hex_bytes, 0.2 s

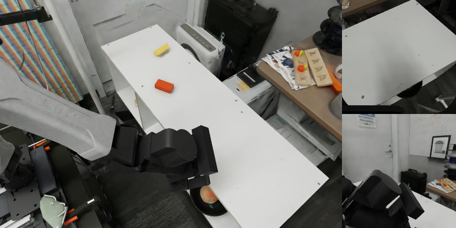R 51 540 184, 70 69 17, 12 12 -99, 64. Camera 897, 0 83 56, 100 0 0

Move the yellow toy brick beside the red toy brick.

8BD5DF73D85179871E220
